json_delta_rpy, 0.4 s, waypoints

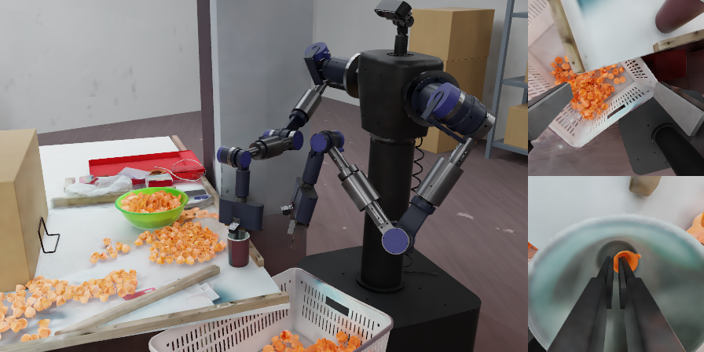R 544 47 55, 11 10 -99, 65 -76 -1, 5. L 427 228 165, 23 -7 -97, -27 -96 1, 90. Camera 1027 1612 913, -32 -88 -34, -94 34 0

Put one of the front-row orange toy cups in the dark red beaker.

{"right": {"position": {"x": 0.1, "y": -0.2, "z": 0.6}, "rotation": {"roll": 0.0, "pitch": 0.0, "yaw": -0.4}, "grip": 0.21}, "left": {"position": {"x": 0.1, "y": 0.0, "z": 0.1}, "rotation": {"roll": 0.0, "pitch": -0.1, "yaw": 0.1}}}
